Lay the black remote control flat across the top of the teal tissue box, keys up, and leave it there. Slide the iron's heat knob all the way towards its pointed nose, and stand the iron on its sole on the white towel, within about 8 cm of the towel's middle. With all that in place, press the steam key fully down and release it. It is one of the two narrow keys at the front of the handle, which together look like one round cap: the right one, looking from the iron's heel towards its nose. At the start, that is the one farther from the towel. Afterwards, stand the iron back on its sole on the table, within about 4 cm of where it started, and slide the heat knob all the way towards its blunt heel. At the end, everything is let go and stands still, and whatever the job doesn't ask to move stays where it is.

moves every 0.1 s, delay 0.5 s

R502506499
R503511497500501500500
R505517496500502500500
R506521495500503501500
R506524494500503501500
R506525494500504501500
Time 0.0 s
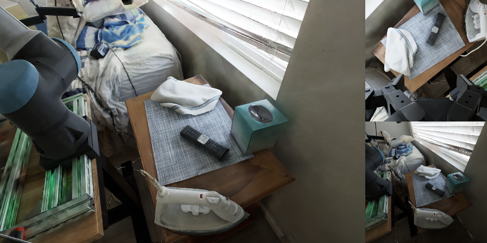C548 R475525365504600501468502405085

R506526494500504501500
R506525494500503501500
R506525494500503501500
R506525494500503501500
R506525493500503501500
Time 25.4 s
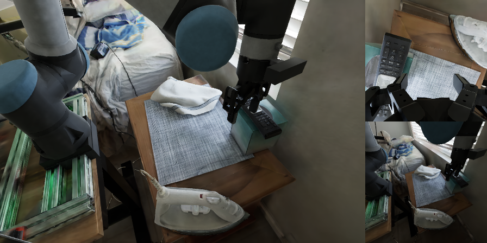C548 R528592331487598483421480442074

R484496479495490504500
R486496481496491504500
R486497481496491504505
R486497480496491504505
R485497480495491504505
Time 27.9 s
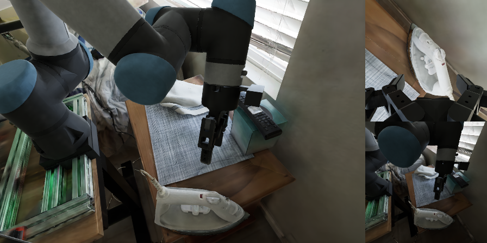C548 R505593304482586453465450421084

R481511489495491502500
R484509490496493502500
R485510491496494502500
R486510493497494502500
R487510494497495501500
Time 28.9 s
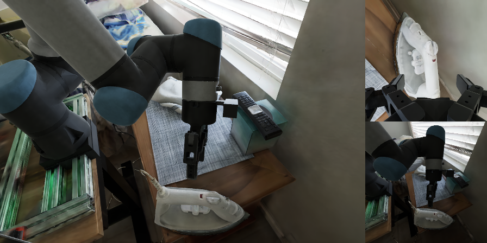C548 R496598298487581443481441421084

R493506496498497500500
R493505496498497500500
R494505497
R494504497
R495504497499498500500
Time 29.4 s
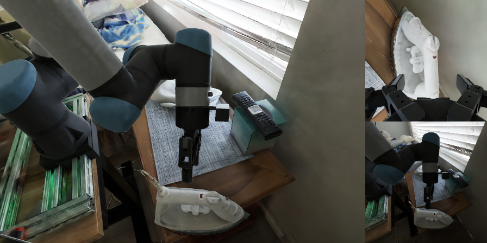C548 R493601297489579440485439422084

R495504497
R496503497
R496503498499499501500
R496503498
R496503498
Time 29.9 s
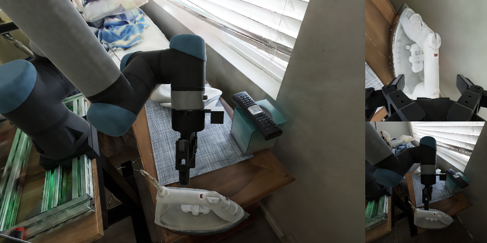C548 R491603297491578438488438423084

R496502498499499500500
R497502498
R497502498499498500500
R497502498
R497503498
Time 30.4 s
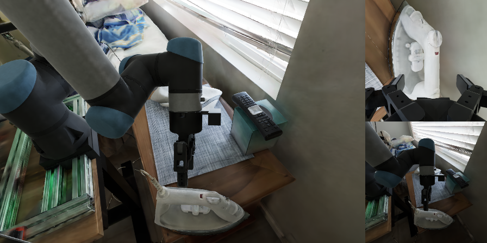C548 R490604296491578438489437423084

R496503497
R497502497
R498501498
R498501498
hold
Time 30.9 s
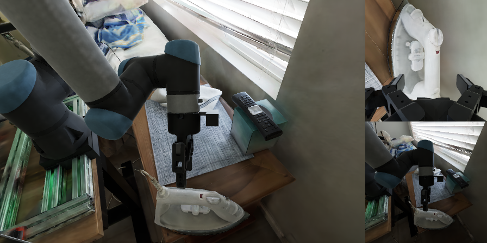C548 R489604296492577437490437423084

hold
hold
hold
hold
hold
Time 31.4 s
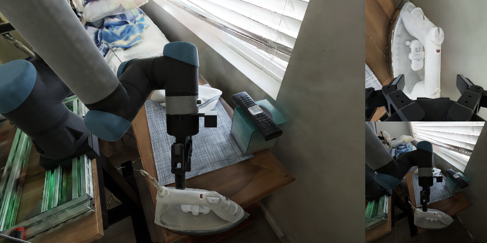C548 R488605296493577437491436423084

hold
R500504497499499500500
R499509493
R498513490
R498516487499500501500
R497518486
R497519485
R498518486
R498518485
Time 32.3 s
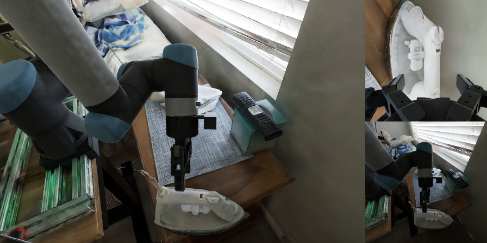C548 R488606294493577436491436424084

R499518486
R499517486
R499516487500501500500
R500515488
R500512490
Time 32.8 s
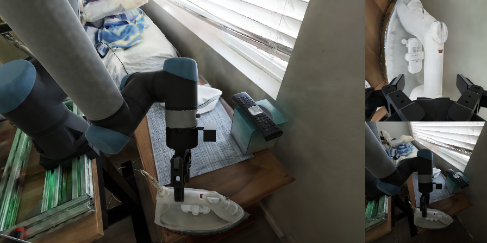C548 R487611291492576436491435424084

R501511491
R502509492
R504507493
R506506495
R508504496
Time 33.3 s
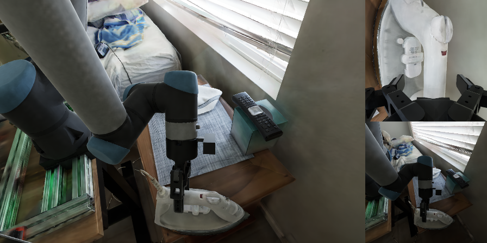C548 R486617286491576436491435424084

R510503497
R510501498
R510501499
R509501499
R509500500
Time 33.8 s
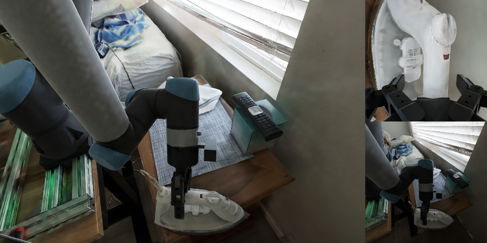C548 R486619284491576436491435424084

R509500500
R508500500
R508500500
R507499501
R507499501
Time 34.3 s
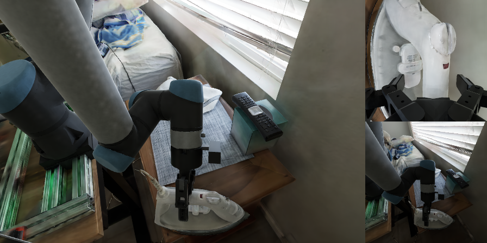C548 R488619283490576436491435424084

R506499501
R507499501
R507499501
R507499500
R507499500
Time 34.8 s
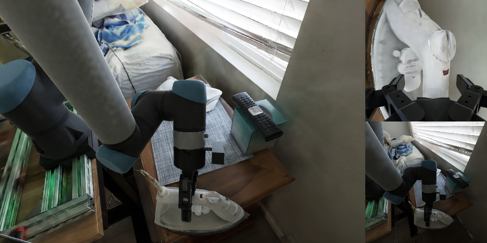C548 R490620283490576436491435424084

R507499500
R507499500
R507499501
R506499501
R505499501
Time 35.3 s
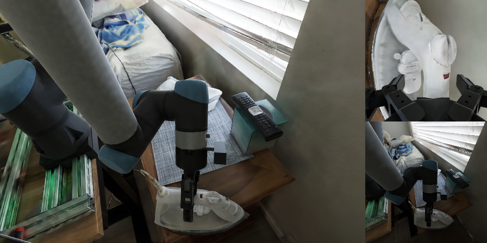C548 R491620283490576436491435424084

R505499501
R504499501
R504499501
R503499501
R502499501
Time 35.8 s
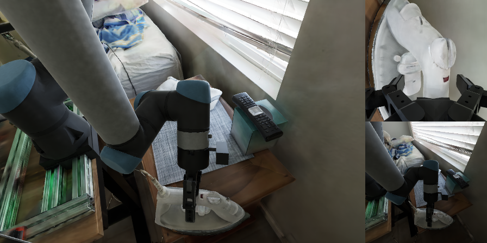C548 R492620283490576436491435424084

hold
hold
hold
hold
R500497501507500498500
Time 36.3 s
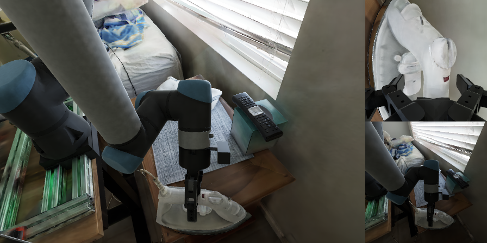C548 R493620283491576436491435424084

R500495504516500497500
R500493506523501496500
R499492507528501496500
R499492508531501496495
R499491508532501496495
R499491509533501495493
R499490509533502495490
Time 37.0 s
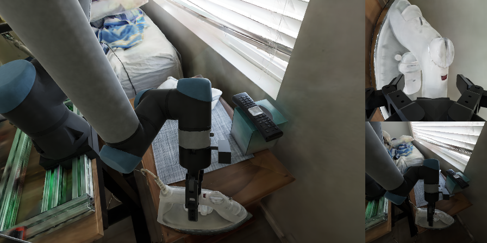C548 R494619284492581442490441420084

R499490509533502495500
R500489509533502495500
R499492506525501496460
R499494504517501497460
R499497501510501498460
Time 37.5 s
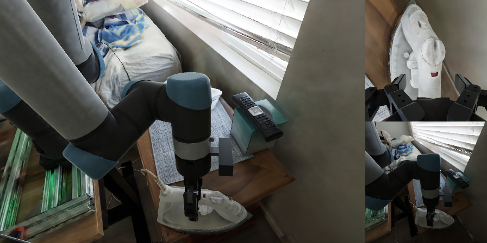C548 R494616286496595468488468406079

R499498500505501499460
R499500499503500500460
R499500499501500500460
R499501499501500500466
R499500499500500500467
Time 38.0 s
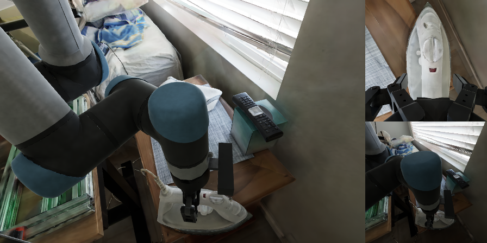C548 R494614289500600498485498401058

R499501499500500501468
R499501499500500501468
R499501499500500501468
hold
hold
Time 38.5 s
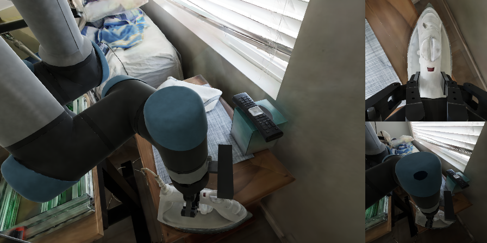C548 R494613289501600500485500401032

hold
hold
R500497501
R500493501
R499482506
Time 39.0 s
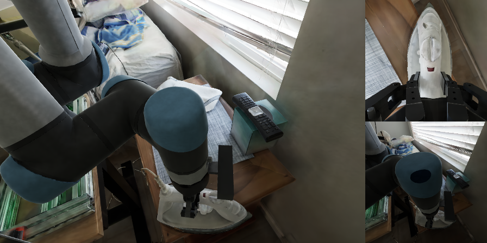C548 R494613289500600500485500401032

R499472512
R499464517
R499459521
R499467518
R499476513
R500486509
R500492506
R500496504
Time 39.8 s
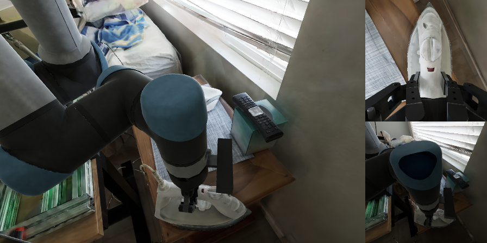C548 R493608290499600500485500401032

R501497503
R501498502
R501499502
hold
hold
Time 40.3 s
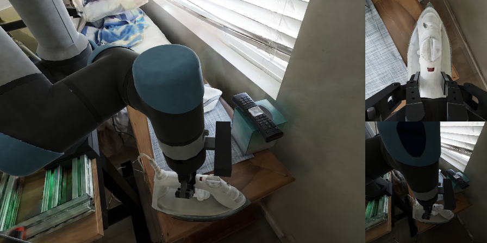C548 R493602294499600500485500401032

hold
hold
hold
hold
R499500505
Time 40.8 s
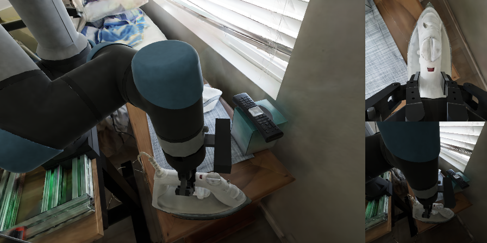C548 R493601294500600500485500401032

R497500511500501500490
R496499517
R496498521500502500490
R496498523
R496498524499502500490
R495498524499502500490
R496498522
R495497522500502500490
R495497522
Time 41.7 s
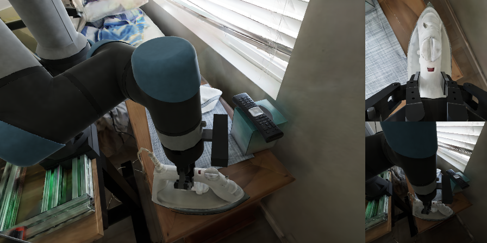C548 R493601298500600500484500401032

R495497523500502500490
R495497524
R495498524500502500490
R495498525
R495498525500502500490
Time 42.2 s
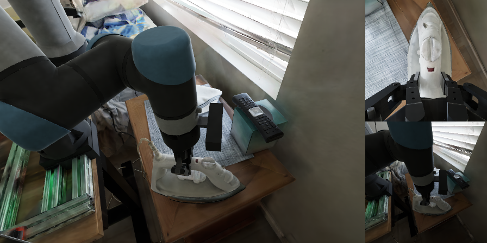C548 R491600306500600500482500402032

R495498523
R495498523500502500490
R495498523
R495498524500502500490
R495498524
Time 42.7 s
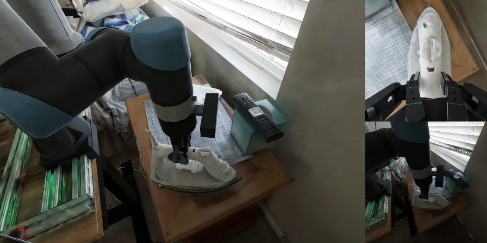C548 R490600313500600500480500402032

R495498525500502500490
R495498525
R495498525500503500490
R495498523
R495498523
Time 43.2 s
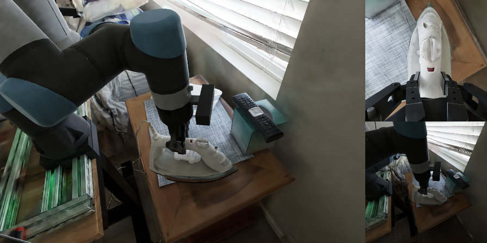C548 R489599320500600500479500402032

R495498523
R495498524500502500490
R495498524
R495498525
R495498525500502501490
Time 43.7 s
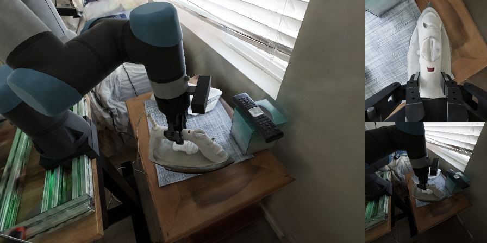C548 R487598327500600500476500403032

R495498525
R496498523500502501490
R496499523
R496499523500502500490
R497499523
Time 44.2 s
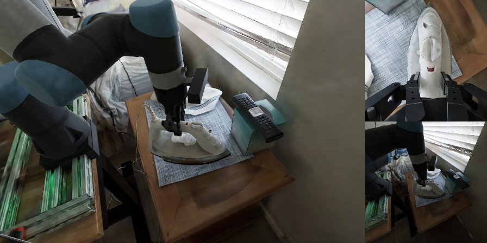C548 R486598334501600500475500403032

R497498524500502500490
R497498524
R497498524500502500490
R497498524
R498498523500502500490
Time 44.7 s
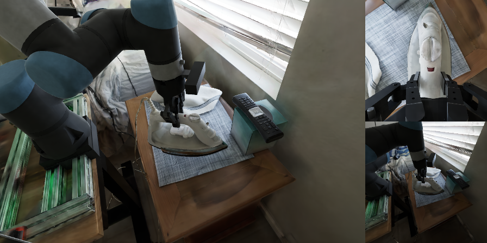C548 R485598340500600500473500404032

R498498523
R499498523500502500490
R499498524
R499498524500502500490
R499498524
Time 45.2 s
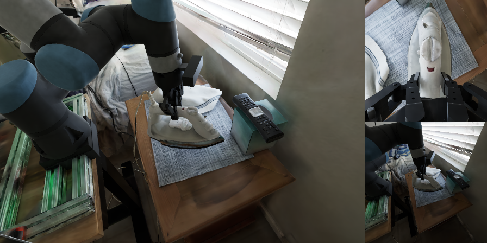C548 R484597348500600500471500404032

R499499524500502500490
R499499525
R500499523
R500499523500502500490
R500499523
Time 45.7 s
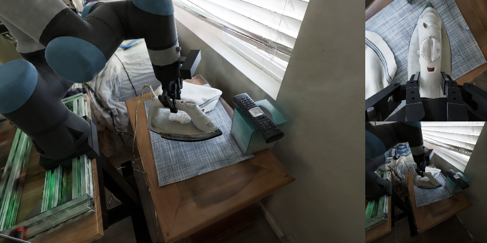C548 R483597355500600500469500405032

R500499524
R500499524500502500490
R500500525
R500500525500502501490
R501500525
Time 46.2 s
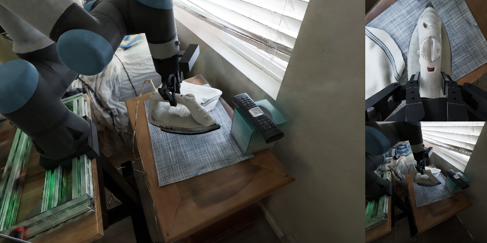C548 R483596363500600500467500405032

R501500523500502501490
R501500523
R501500524500502500490
R501500524
R501500525
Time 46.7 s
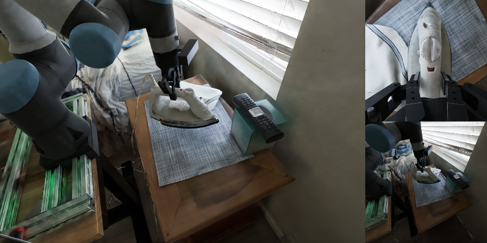C548 R483596370500600500466500406032

R502500525500502500490
R502499525
R502499525
R502500523500502500490
R502500523
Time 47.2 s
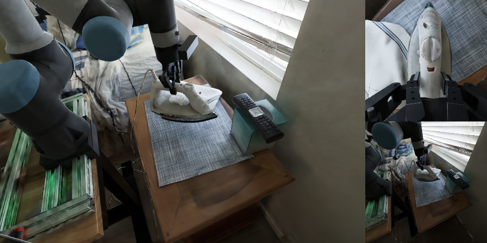C548 R482596377500600500464500407032

R502500524
R502500524500502500490
R502500525
R502500525
R502500525500502501490
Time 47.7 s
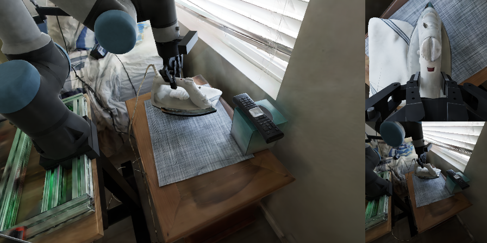C548 R483596384500600500462500407032

R502500525
R502500523
R502501524500502500490
R501501524
R501502524
